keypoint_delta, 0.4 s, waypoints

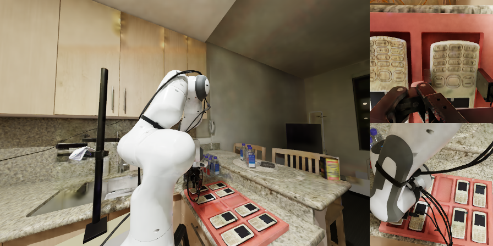R 73 428 749, 2 100 0, -39 0 92, 55. Camera 467, 0 -5 100, 100 1 0

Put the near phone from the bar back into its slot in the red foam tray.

R499507499493500513505500486
